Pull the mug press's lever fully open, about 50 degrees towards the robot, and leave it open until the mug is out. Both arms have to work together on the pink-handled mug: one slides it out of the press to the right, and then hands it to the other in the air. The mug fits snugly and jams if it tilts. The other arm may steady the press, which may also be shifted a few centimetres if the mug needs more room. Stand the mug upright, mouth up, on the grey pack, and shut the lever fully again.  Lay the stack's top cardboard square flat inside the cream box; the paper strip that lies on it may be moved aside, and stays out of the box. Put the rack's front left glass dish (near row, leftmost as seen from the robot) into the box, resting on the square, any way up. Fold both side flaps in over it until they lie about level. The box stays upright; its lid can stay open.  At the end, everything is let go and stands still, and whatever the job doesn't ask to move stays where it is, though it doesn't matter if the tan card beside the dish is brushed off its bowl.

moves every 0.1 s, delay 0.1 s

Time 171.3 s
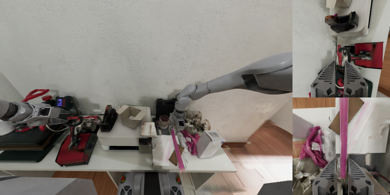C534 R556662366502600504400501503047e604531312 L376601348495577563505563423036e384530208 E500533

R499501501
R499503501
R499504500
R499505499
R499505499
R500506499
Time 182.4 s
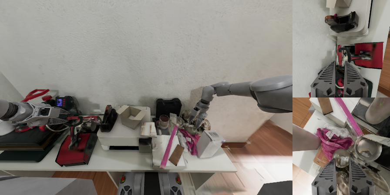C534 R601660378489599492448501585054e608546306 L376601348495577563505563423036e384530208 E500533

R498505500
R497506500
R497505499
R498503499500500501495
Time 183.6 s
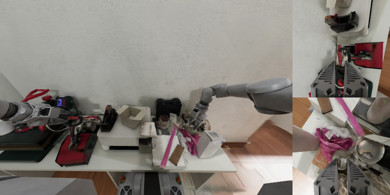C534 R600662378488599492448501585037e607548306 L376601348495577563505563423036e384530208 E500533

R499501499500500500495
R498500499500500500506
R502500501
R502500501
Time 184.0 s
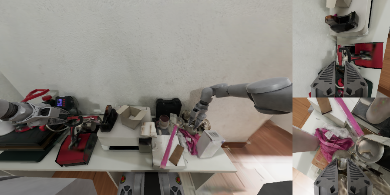C534 R600662378488599492448501585037e607548306 L376601348495577563505563423036e384530208 E500533

hold
R499501498
R499501499
hold
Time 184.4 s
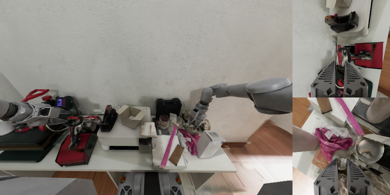C534 R600662378488599492448501585037e607548306 L376601348495577563505563423036e384530208 E500533

hold
hold
hold
R499496499
R499493499
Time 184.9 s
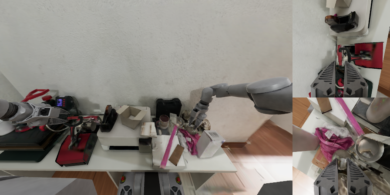C534 R599661378488599492448501585037e608547306 L376601348495577563505563423036e384530208 E500533

R502486501
R503482501
R503478502
R503477501
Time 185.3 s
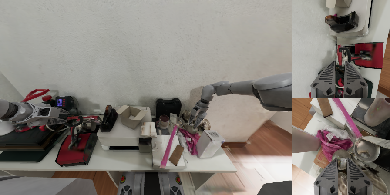C534 R599655378488599492447501585037e610543305 L376601348495577563505563423036e384530208 E500533

R503485501
R503494501
R503499500
R502500500
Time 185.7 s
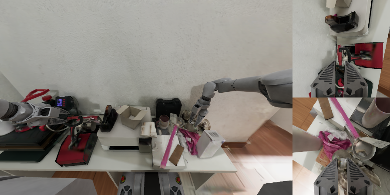C534 R599652378488599492448500585037e612540305 L376601348495577563505563423036e384530208 E500533

hold
hold
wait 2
R500483500
R500466500
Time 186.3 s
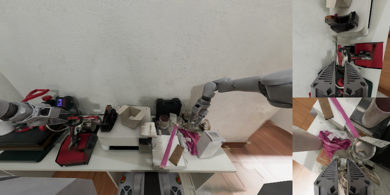C534 R600650377489599491448502585037e612538304 L376601348495577563505563423036e384530208 E500533

R488456503
R476457502501501501500
R462461502501502502500
R457465502502503502500
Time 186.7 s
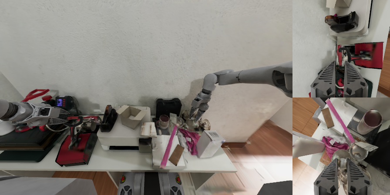C534 R593637377488599491448501586037e615530303 L376601348495577563505563423036e384530208 E500533

R453467501502503501500
R453467500501503501500e497471503
R453467500501503501500e494471505
R452465503503503501500
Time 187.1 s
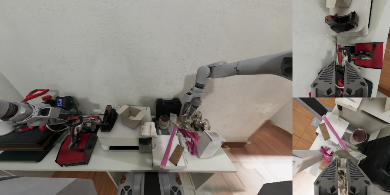C534 R573623376485599492453500588037e615520303 L376601348495577563505563423036e384530208 E500533

R451466502503504501500
R450466502503505501500
R450466502503504500500
R450467501503504500500
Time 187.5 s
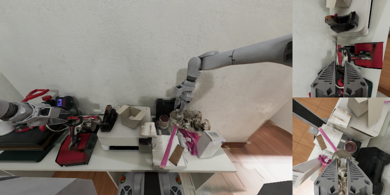C534 R557613375484599495459498591037e611512306 L376601348495577563505563423036e384530208 E500533

R449468501503504500500
R450469500502504500500
R456473500502502500500
R462478500502501500500e477480508
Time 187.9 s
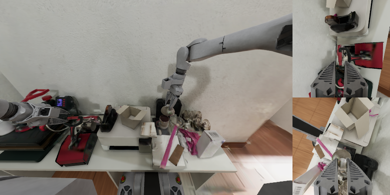C534 R538601374484599498464496593037e603505310 L376601348495577563505563423036e384530208 E500533

R465481500502501500500e477481507
R466482502
R464483501502501500500
R463484500502502500500
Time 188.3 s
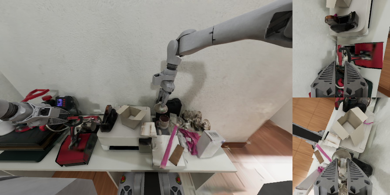C534 R522594373484599499466496594037e593499314 L376601348495577563505563423036e384530208 E500533

R463486500
R462488499501501499500
R461491498
R461496496500501499500
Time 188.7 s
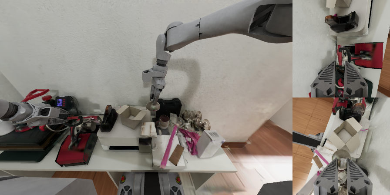C534 R510589373484599500468495595037e584497316 L376601348495577563505563423036e384530208 E500533

R461499495
R461500494500501499500
R461502494499501499500e461501503
R461504494499502499500
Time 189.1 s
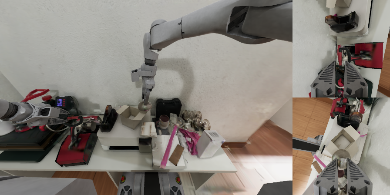C534 R495589371486599500470495595037e571497319 L376601348495577563505563423036e384530208 E500533

R465505496
R475504496
R479504495499501499500
R480504496
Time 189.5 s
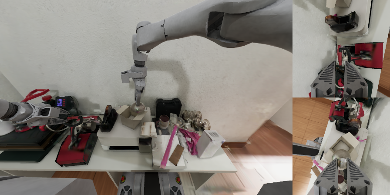C534 R483590370487599500473497596037e558499319 L376601348495577563505563423036e384530208 E500533

R480504495
R484503496500501500500
R486502497
R488502497
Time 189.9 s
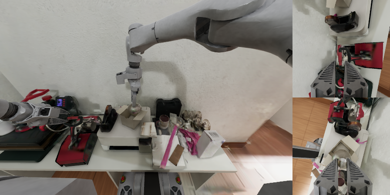C534 R477592369488599500474497597037e552501319 L376601348495577563505563423036e384530208 E500533

R490502497
R492501497e491498497
R492501498499501500500e491498497
R493499502
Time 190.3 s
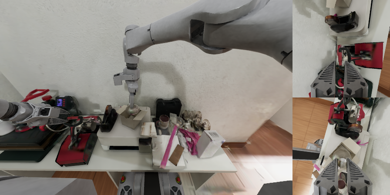C534 R475593368488599499475498597037e548502319 L376601348495577563505563423036e384530208 E500533

R492499500
R495500499
R497500500
hold
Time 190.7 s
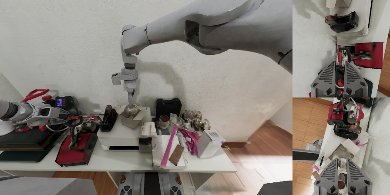C534 R473593368488599499475498597037e546502318 L376601348495577563505563423036e384530208 E500533

hold
hold
R499503500
R499505500
R499506500
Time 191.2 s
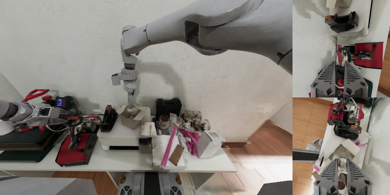C534 R473593368488599499475498597037e546502318 L376601348495577563505563423036e384530208 E500533

R499506501
R499506501
R499506501
R499507501
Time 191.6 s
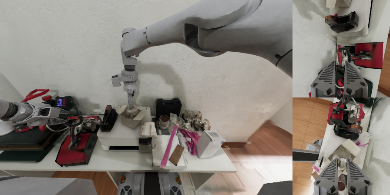C534 R472595368488599499475498597037e546503318 L376601348495577563505563423036e384530208 E500533

R500507501
R500506501
R500506501
R500506501
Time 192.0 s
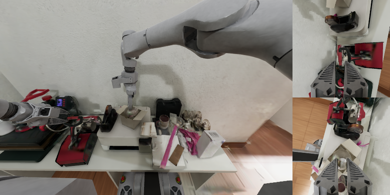C534 R472597368488599499475498597037e546504319 L376601348495577563505563423036e384530208 E500533

R500507501
R501506501
R501506501
R500506501
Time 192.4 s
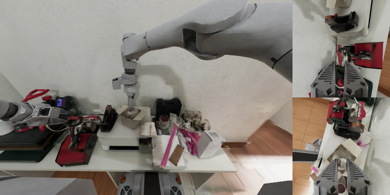C534 R472599368488599499475498597037e546505319 L376601348495577563505563423036e384530208 E500533

R500507501
R500506501
R501506501
R500506501
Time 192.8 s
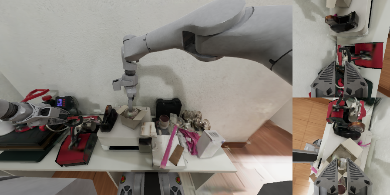C534 R472601368488599499475498597037e546506319 L376601348495577563505563423036e384530208 E500533

R500507500
R500506501
R501506500
R501506501
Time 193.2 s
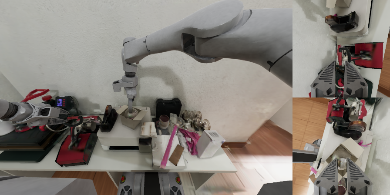C534 R472603368488599499475498597037e546507319 L376601348495577563505563423036e384530208 E500533

R501506501
R501505501
R500506501
R500506501
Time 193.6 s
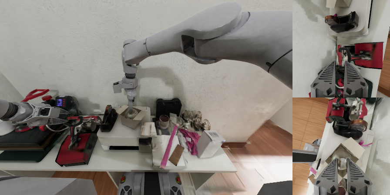C534 R472605368488599499475498597037e546508320 L376601348495577563505563423036e384530208 E500533

R501507502
R501506502
R500506502
R500506502
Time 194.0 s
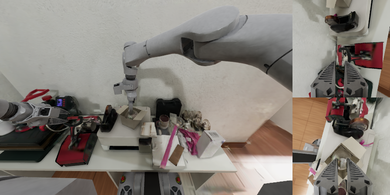C534 R472607367488599499475498597037e546510320 L376601348495577563505563423036e384530208 E500533

R500506501
R500505501
R500505501
R500506501
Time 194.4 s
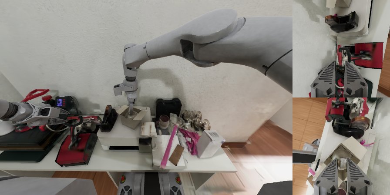C534 R472609367488599499475498597037e546511320 L376601348495577563505563423036e384530208 E500533

R500507502
R500506502
R500505502
R500506502
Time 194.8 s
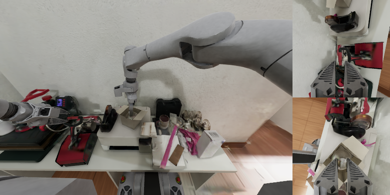C534 R472611367488599499475498597037e546512320 L376601348495577563505563423036e384530208 E500533

R500507502e502509502
R500506501e502509502
R500505498
R500505499
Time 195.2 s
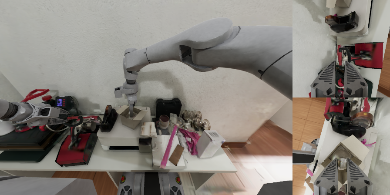C534 R473614368488599499475498597037e546514321 L376601348495577563505563423036e384530208 E500533

R499505501
R499504502
R499504502
R499505502
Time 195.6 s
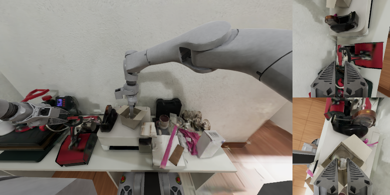C534 R473615367488599499475498597037e547516321 L376601348495577563505563423036e384530208 E500533

R499506502
R500505502
R500505503
R501505503
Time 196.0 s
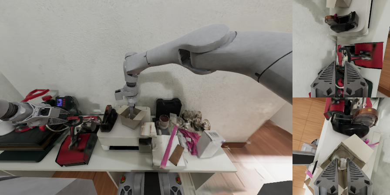C534 R472617367488599498475498597037e546517321 L376601348495577563505563423036e384530208 E500533

R501506503
R500505503
R500506502e501509501
R500506502e501510501
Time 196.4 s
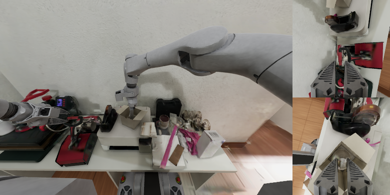C534 R472619368488599500474497597037e546518321 L376601348495577563505563423036e384530208 E500533

R500507499
R500505499
R499504500
R499504501
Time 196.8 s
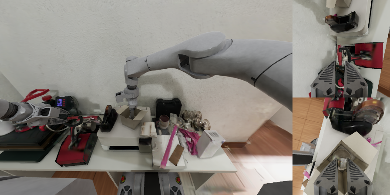C534 R473621367488599499475498597037e547521321 L376601348495577563505563423036e384530208 E500533

R499505502
R499504503
R499505502
R500500500
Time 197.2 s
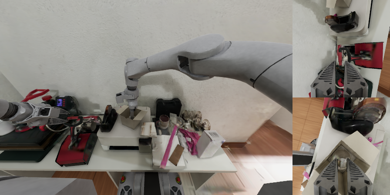C534 R473623368488599499475498597037e547522321 L376601348495577563505563423036e384530208 E500533

hold
hold
R500498500
R500497500
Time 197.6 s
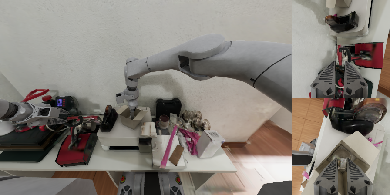C534 R473623368488599499474498597037e547521321 L376601348495577563505563423036e384530208 E500533

R500498500
R499498501
R499498501
R499498501500501500514
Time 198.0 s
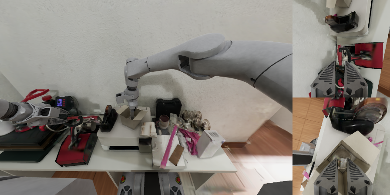C534 R473623367488599499475498597037e547521321 L376601348495577563505563423036e384530208 E500533

R499498501499501500512
R499498500499500500509
hold
hold
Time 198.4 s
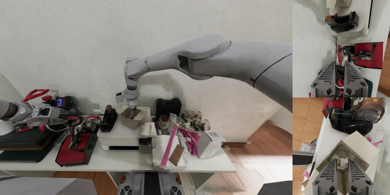C534 R473622367488599498475499597048e546521321 L376601348495577563505563423036e384530208 E500533

hold
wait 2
R500495501
R500489501
R500483501
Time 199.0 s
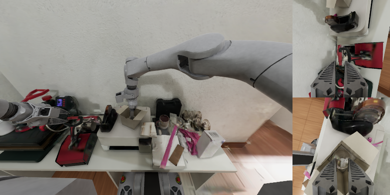C534 R473621367489599498475499597048e546520321 L376601348495577563505563423036e384530208 E500533

R500479501
R500473500
R500468500
R501464501500501501500
